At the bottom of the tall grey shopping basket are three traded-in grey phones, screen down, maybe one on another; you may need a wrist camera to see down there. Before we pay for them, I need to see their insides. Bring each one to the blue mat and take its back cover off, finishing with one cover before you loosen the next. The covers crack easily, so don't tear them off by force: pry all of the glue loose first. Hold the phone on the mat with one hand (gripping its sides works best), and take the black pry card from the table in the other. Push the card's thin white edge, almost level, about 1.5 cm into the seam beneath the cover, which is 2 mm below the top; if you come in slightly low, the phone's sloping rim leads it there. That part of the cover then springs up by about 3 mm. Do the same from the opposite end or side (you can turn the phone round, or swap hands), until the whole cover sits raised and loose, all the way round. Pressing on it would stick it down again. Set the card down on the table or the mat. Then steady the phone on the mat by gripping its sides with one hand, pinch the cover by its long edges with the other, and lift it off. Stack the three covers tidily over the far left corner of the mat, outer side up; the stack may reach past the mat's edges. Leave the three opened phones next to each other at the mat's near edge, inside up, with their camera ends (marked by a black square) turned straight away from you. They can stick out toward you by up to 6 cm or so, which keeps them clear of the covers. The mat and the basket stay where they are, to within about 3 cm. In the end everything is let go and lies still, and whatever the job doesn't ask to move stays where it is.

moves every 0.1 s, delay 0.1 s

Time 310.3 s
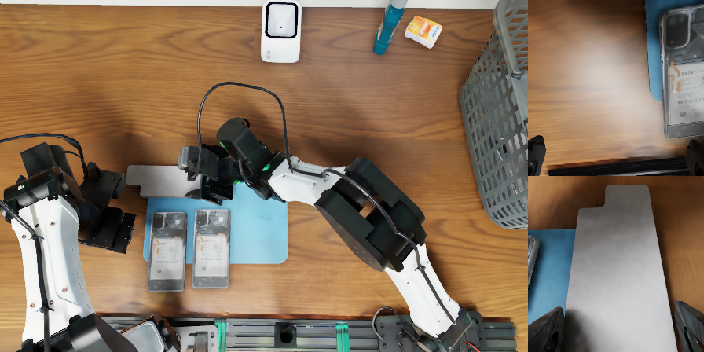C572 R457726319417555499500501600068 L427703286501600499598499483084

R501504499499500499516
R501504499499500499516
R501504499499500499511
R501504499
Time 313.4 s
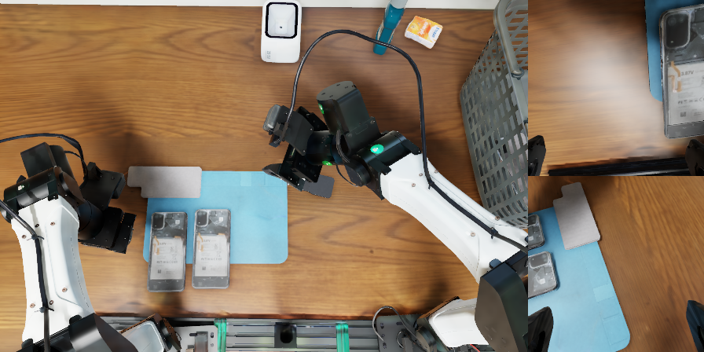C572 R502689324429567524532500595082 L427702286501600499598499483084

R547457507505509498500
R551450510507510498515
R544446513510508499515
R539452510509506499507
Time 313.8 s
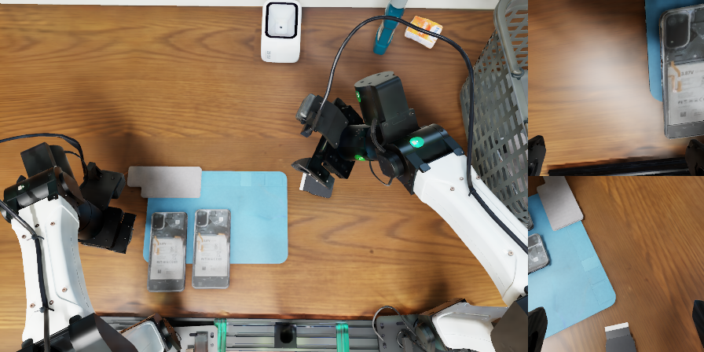C572 R517683325436571528542502591094 L427702286501600499598499483084

R527465507508504499500
R528465507508504499500
R532463505507505498500
R539458507507506498500
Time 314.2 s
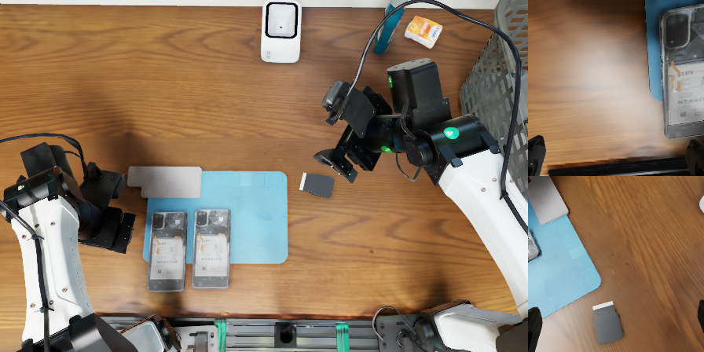C572 R527676326440574532548501588097 L427702286501600499598499483084

R528462506509504499500
R528463505509504499500
R532464502506504498500
R539460504506506497500
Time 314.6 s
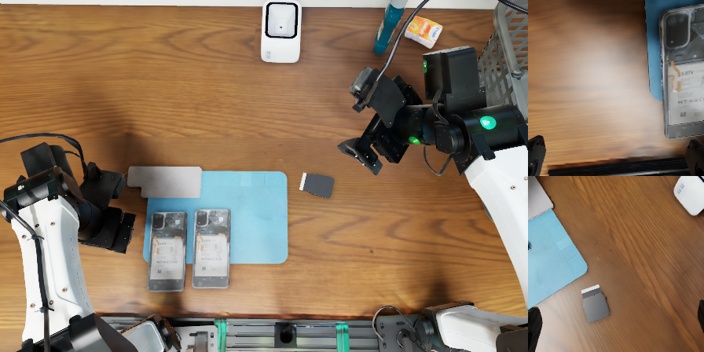C572 R537670328445576535554501584097 L427702286501600499598499483084

R528465505508503498500
R528469505507503498500
R532472503504504497500
R538468505504506497500
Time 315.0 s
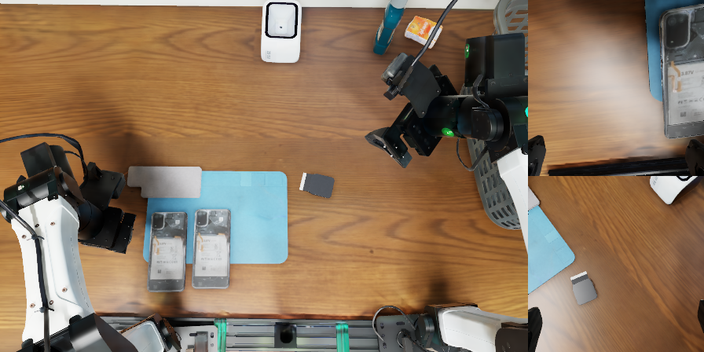C572 R548662328450577539560499580097 L427702286501600499598499483084

R528475505505503498500
R529478504505503497500
R533478502503504496500
R540474503503506495500
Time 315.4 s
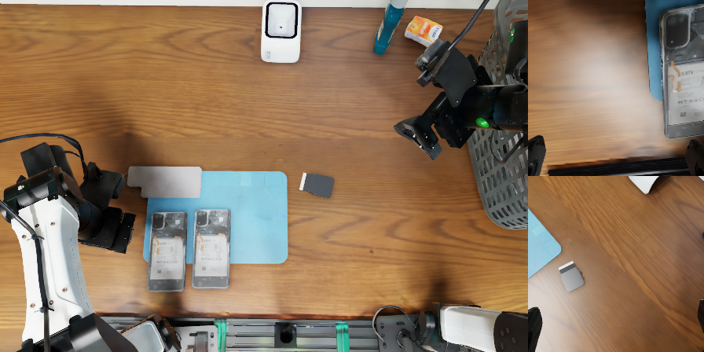C572 R558656329455579541565498576097 L427702286501600499598499483084

R530478504505503496500
R531481503505503495500
R536483501503504494500
R544481501503506493500
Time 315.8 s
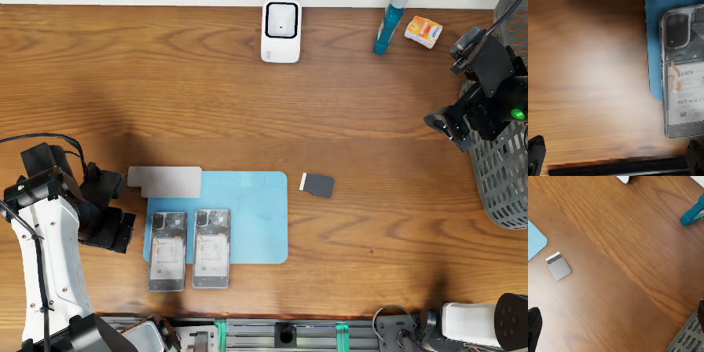C572 R567651330459580543570497572097 L427702286501600499598499483084

R532485502504504494500
R533487500504504493500
R537488498503505492500
R546486498503506491500
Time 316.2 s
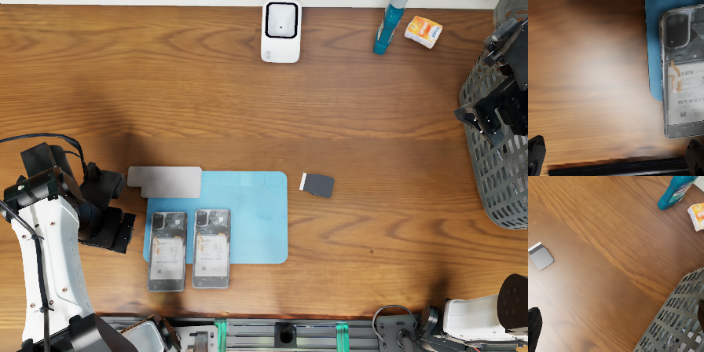C572 R580648331467583546575493566097 L427702286501600499598499483084

R534489498503504492500
R535492498503504491500
R538492496502505490500
R547492495502506489500
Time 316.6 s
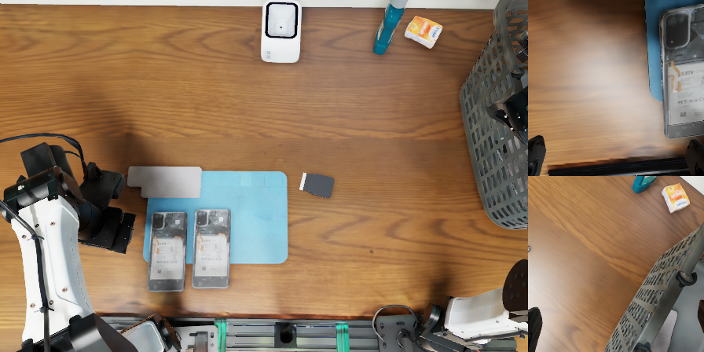C572 R591646331476585548579488560097 L427702286501600499598499483084

R535494496502504491500
R535495495502504491500
R538494494502505490500
R547493494502507489500
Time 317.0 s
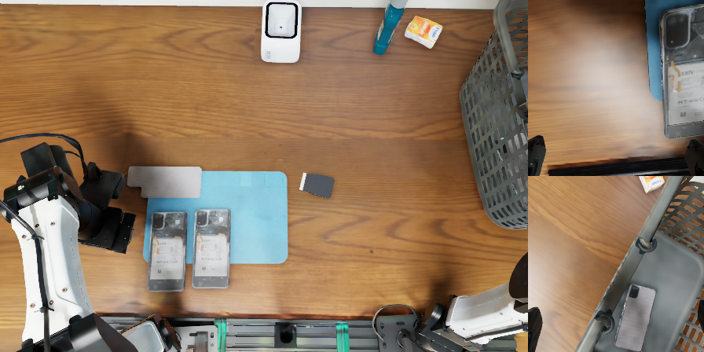C572 R602646331485586549581483556097 L427702286501600499598499483084

R535494495501505491500
R535497496500505491500
R539498495500506490500
R547499493499508489500
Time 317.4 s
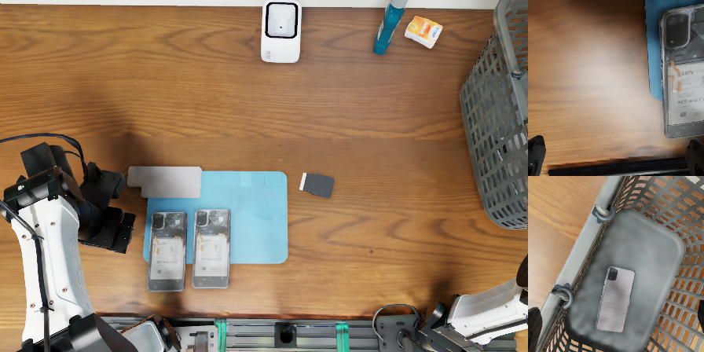C572 R613646330495587549583477550097 L427702286501600499598499483084

R536498495500506491500
R532506495498506492500
R532514495496507494500
R536524492492509495500
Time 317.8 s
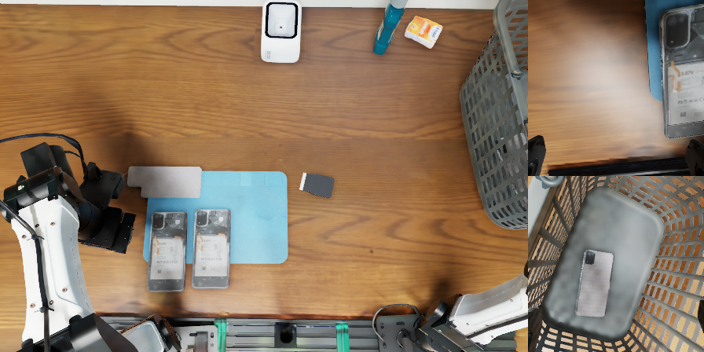C572 R626648329506588547585471543097 L427702286501600499598499483084

R528521493493507497500
R519527493492506499500
R513532494492506501500
R512539493490507503500
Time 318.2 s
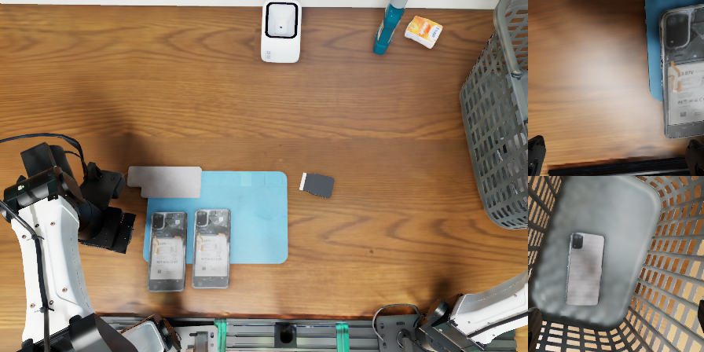C572 R633657329510591539587473541097 L427702286501600499598499483084

R510528494492506502500
R507530494492506503500
R505534495492506504500
R504542495490506505500
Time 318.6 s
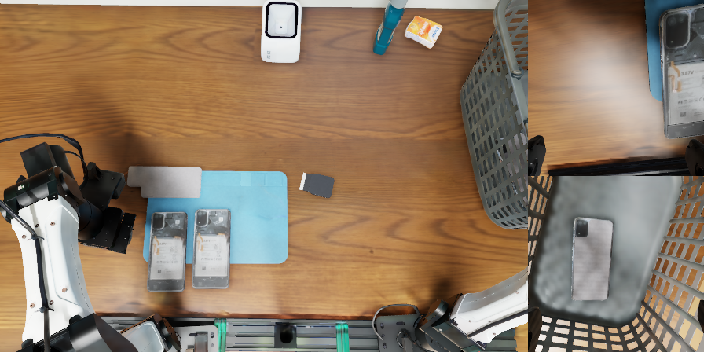C572 R635667328509595530590479539097 L427702286501600499598499483084

R504532496492505504500
R503532496492504504500
R502530497493504504500
R501533497492503504500
